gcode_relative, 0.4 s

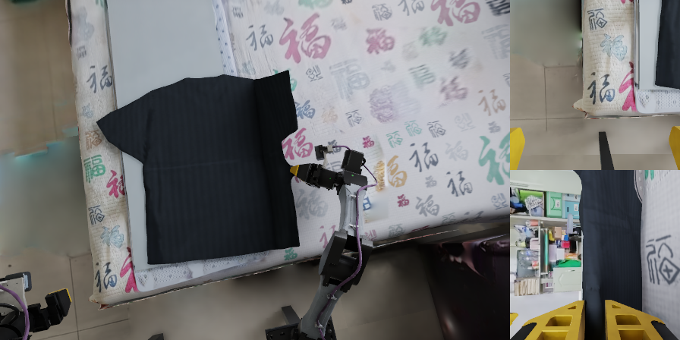R 499 -364 102, 49 83 -25, -2 -28 -96, 9. L 276 322 326, 45 -1 -89, 0 -100 1, 93. Camera 285 -187 1200, 21 -5 -98, -20 -98 1

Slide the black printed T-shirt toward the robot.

T1 G91 G1 X-0.1 Y-0.2 Z0.5 A0.0 B0.0 C0.0 S0.0
